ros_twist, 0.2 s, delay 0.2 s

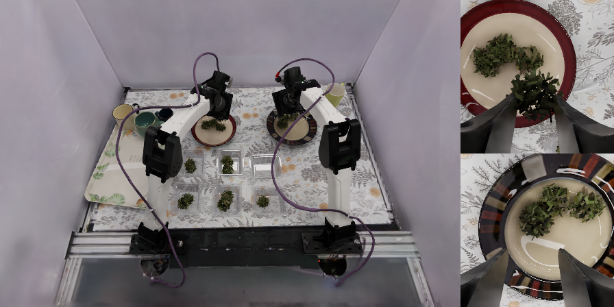R 512 -186 101, 48 12 -87, 29 -96 3, 50. L 486 85 127, 54 -14 -83, -26 -97 0, 35. Camera -183 28 944, 51 2 -86, 0 -100 -2

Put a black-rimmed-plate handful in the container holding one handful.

right_twist: {linear: {x: 0.002, y: 0.001, z: -0.001}, angular: {x: 0.00, y: -0.01, z: -0.01}}
right_gripper: {position: 0.051}
left_twist: {linear: {x: 0.006, y: -0.005, z: 0.004}, angular: {x: -0.01, y: 0.00, z: 0.00}}
left_gripper: {position: 0.031}
